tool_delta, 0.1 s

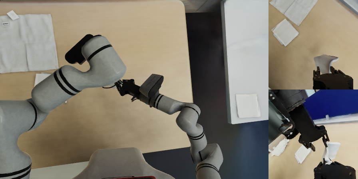R 10 649 38, -73 58 36, 65 43 63, 9. L -29 610 66, -1 100 0, 71 1 71, 43. Camera 855, 13 99 2, 99 -13 0

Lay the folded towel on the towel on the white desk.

R495523473495504508491 L517482493500500500501
